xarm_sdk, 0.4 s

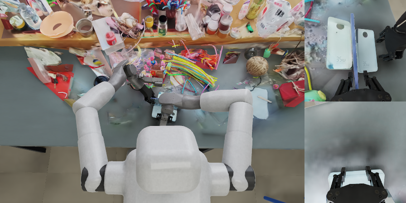R 307 -28 28, -7 4 -100, 20 98 2, 49. L 421 29 63, -35 -54 -77, -94 17 30, 27. Camera 5 47 1256, 32 -1 -95, 0 -100 1
right.set_servo_cartesian([306.7, -27.8, 28.0, 178.6, -4.7, 168.3])
right.set_gripper_position(577)
left.set_servo_cartesian([420.8, 28.7, 63.3, 158.5, -34.5, -87.9])
left.set_gripper_position(316)

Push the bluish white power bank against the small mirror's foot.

right.set_servo_cartesian([295.6, -47.2, 40.6, 174.4, -5.2, 168.8])
right.set_gripper_position(582)
left.set_servo_cartesian([429.1, 30.1, 86.5, 158.1, -35.1, -87.2])
left.set_gripper_position(323)
